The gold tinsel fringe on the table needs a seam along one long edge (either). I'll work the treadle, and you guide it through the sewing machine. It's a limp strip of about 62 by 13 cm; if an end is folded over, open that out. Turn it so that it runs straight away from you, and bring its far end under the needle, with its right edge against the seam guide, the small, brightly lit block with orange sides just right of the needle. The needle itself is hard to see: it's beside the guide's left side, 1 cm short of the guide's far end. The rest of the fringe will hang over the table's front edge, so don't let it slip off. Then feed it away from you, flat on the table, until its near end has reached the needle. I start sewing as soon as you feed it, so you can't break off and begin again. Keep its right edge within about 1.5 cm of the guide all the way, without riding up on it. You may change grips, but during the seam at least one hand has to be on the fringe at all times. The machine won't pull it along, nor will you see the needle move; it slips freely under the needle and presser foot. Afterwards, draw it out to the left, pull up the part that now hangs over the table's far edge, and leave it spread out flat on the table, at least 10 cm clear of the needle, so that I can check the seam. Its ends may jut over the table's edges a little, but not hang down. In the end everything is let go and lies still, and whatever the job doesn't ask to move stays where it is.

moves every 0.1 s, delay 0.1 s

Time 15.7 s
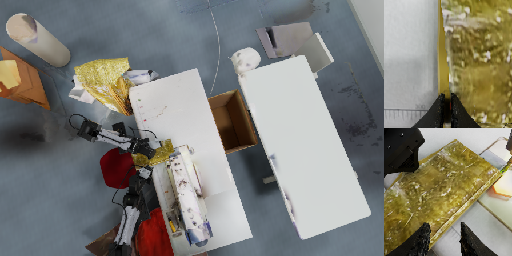C584 R436840228534566567589500454031 L435857261527596510531501405008

L543500512500502498492
L550500510500503497492
L553500510500504496492
L556500510499504495492
L558500511499504495492
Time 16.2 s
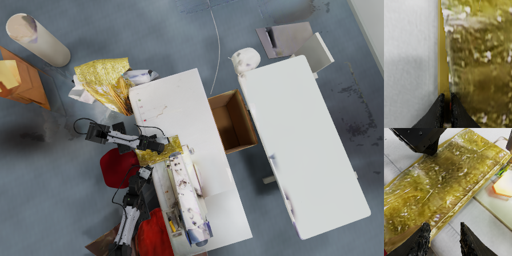C584 R436840228534566567589500454031 L449858268528595513533504406008

L559499511498504495492
R501502502499500501500 L560498511498504496492
R502505505498500501500 L560498511498504497492
R505509509496500502500 L561497512498504497492
R507510514495500503500 L559497512498504497492
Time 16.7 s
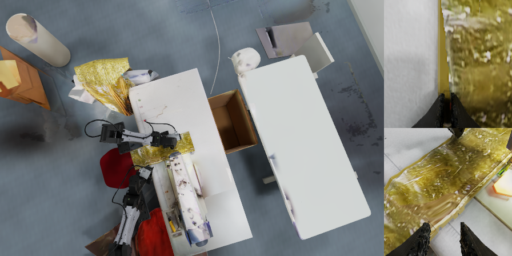C584 R436841227534567566589500454031 L468858274530594514532503405008

R509507519496500503500 L556498513498503498492
R510499526500500502500 L553499513498503500492
R510494529502499502500 L552501514498503501492
R510492530504499501500 L550502514498503501492
R509491525504499501500 L549504515498503502492
